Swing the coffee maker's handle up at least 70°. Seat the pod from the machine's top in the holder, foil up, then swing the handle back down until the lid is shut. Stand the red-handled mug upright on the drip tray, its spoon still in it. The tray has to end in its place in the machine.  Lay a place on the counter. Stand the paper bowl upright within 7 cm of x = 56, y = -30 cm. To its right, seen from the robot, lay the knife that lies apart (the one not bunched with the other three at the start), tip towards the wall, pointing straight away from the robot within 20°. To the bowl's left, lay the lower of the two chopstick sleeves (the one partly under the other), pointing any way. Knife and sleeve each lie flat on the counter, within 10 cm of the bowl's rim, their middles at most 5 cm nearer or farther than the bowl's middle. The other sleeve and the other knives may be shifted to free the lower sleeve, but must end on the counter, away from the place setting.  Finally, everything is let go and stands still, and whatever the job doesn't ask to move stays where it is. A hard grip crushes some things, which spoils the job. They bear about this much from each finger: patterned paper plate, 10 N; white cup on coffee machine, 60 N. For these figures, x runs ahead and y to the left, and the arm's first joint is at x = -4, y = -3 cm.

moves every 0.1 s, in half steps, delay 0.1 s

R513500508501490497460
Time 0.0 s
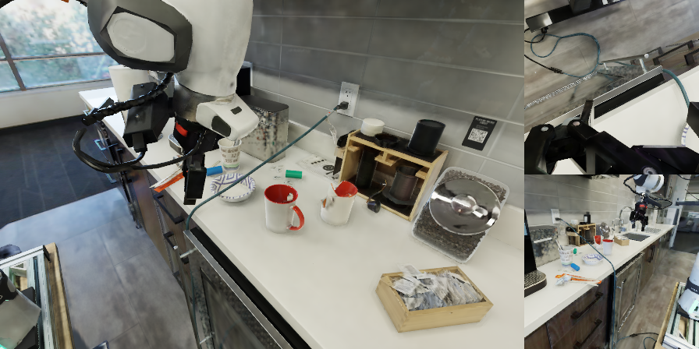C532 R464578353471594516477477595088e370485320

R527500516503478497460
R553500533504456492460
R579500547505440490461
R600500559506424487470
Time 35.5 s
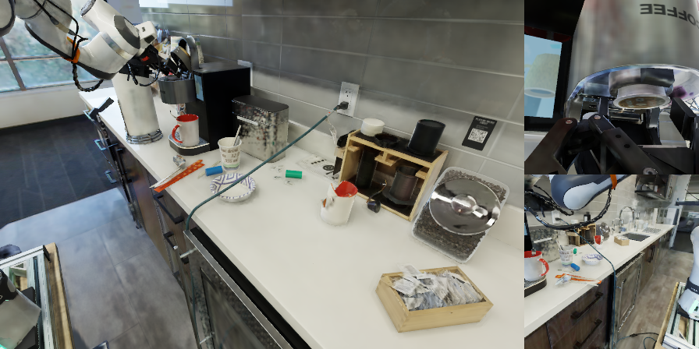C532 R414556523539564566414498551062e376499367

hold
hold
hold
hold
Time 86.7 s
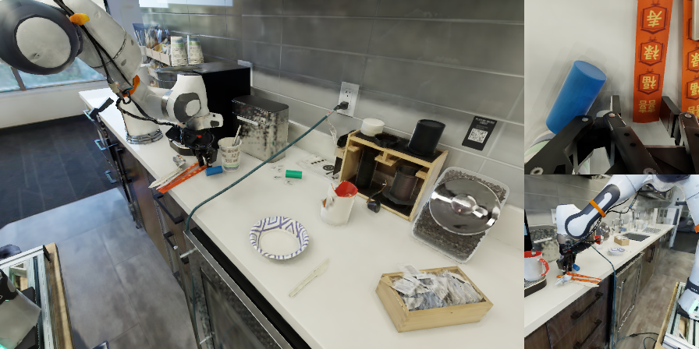C532 R448632467503600506421499561042e399510370

R494500506503496497500
R492500507505494496500
R490502508507492496500
R491504509507492496500
R490506508505492496500
R489506506505492496500
R489508506505492496500
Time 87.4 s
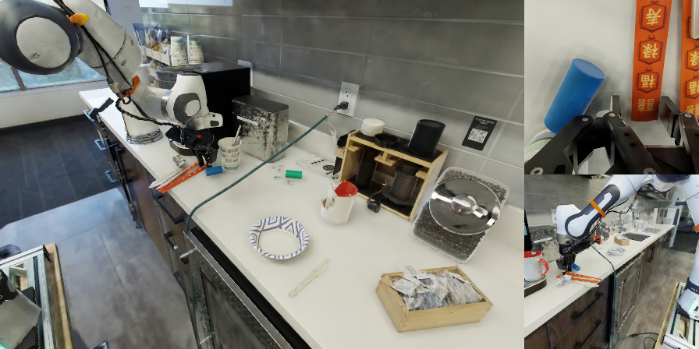C532 R448632467504600507421499561042e399510370

R489508506505492496500
R489508506505494496500
R489506504505494496488
R491504503505494496488
R491504503503494497460
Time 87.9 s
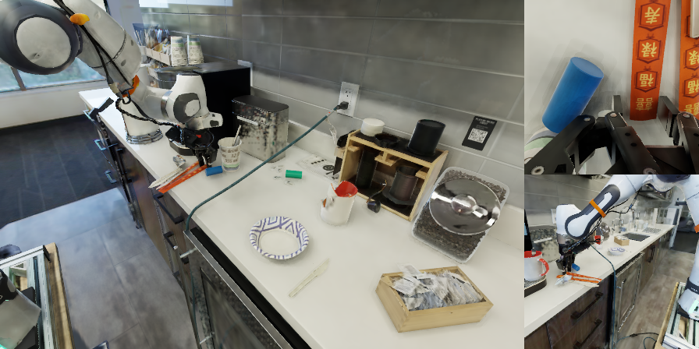C532 R448632468504600507420498560034e398510370

R497506497503496497470
R497506497503496497471
R500506494503496497481
R505500496502496493482
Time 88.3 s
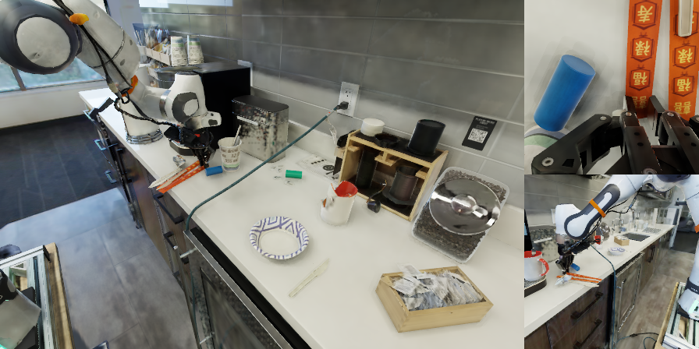C532 R447631469504600508420498560018e398510370

R508492499501496489482
R511488501496498482482
R514482504492500475490
R516480503487502466490
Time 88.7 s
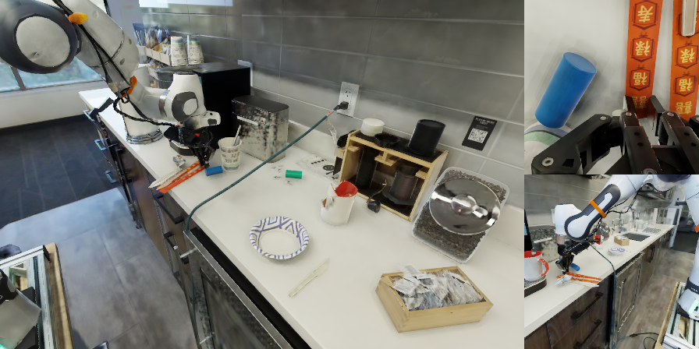C532 R447631469507600507419502558017e397510371

R518476503482504460490
R520474502479504456490
R520472502477506455490
R522470503479506454490
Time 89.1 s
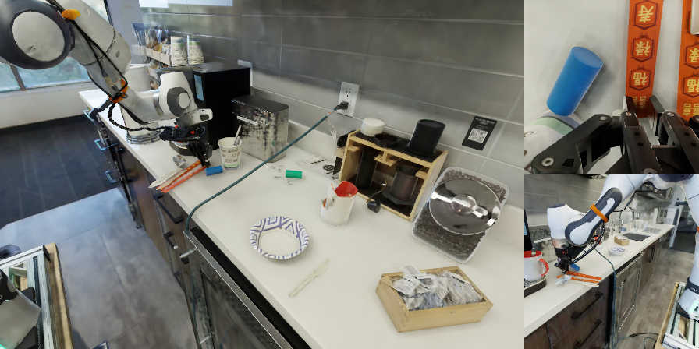C532 R449630468525597497421522557017e392510374

R525468506479508454490
R526464508481508456490
R527462510481508456490
R526454508489506466490
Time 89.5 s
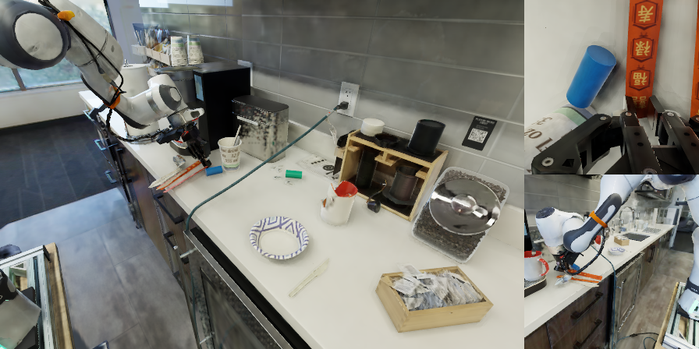C532 R451629467544588485430545555017e386512379

R525448506494506475490
R524442503501504485490
R525438500503504489490
R518446498504502492490
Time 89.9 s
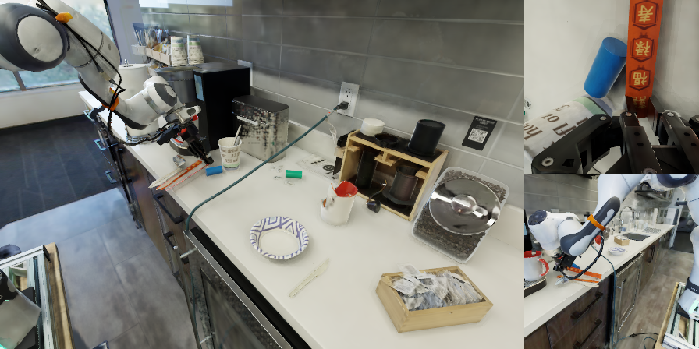C532 R454626467553582480436555554017e383513382

R508452499504502494490
R500458500
R498462501
R498464501
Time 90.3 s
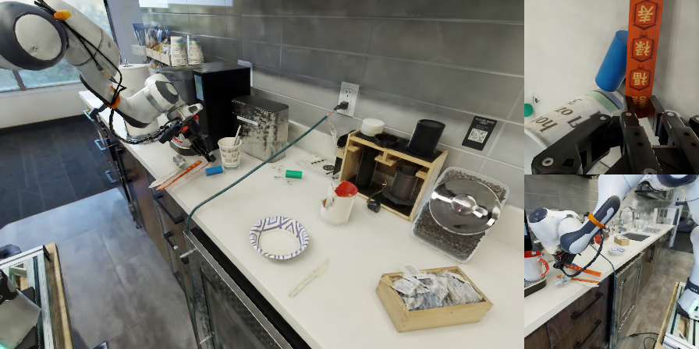C532 R456624466554581480437555555017e383513382

R497466499
R496470499
R495478497
R492490496
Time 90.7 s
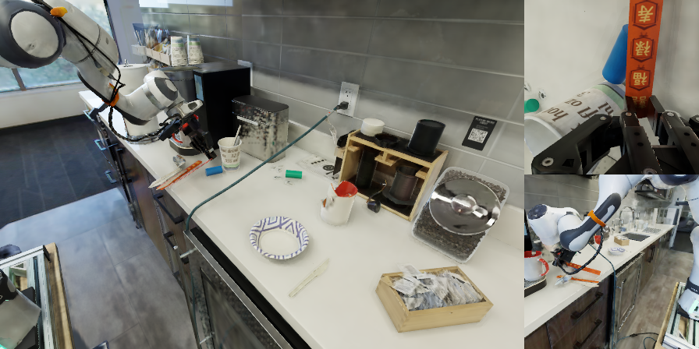C532 R457620467556581481438556556017e383512381

R492500494
R494506496
R497506497
R500504500
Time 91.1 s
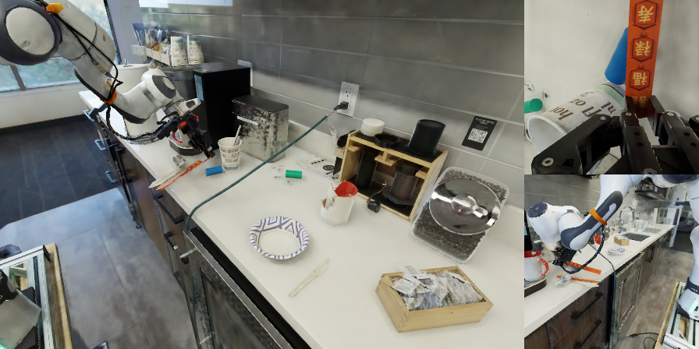C532 R455619466556581481438556556017e382511380

hold
R503500503
R503500503
R503500503
R503500503
R503500503
R503500503
R501500504
R501500504
R494480496502500506490
R485460486504502511490
R477432463508502525490
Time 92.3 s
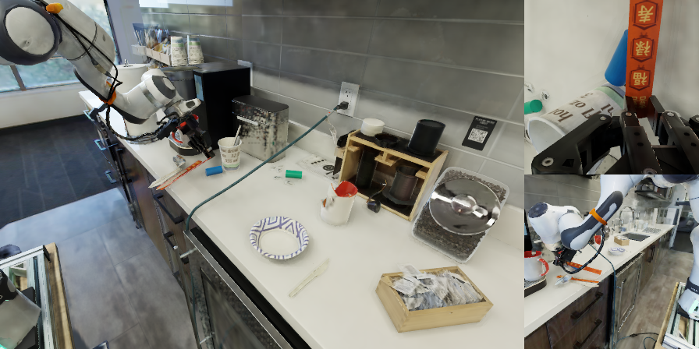C532 R455618466556581481438555556017e383510379

R471412438509504535490
R496416400515504546490
R523426372519506551490
R554450353523506549490
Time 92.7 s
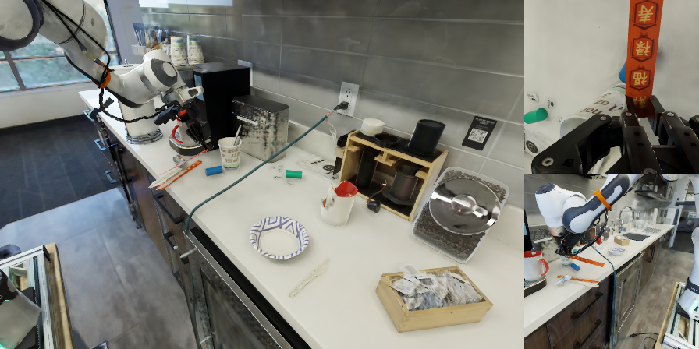C532 R455607460542589484434542562017e383502369

R576468348526506546490
R591486356525506538490
R599496368523506530490
R608502380520506523490
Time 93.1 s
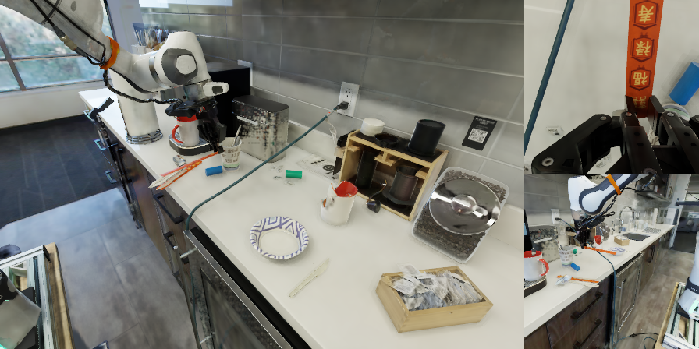C532 R469600438521597493431520569017e387495354

R613504391519506519490
R620504397518504515490
R627502401517504513490
R636516415515504512490
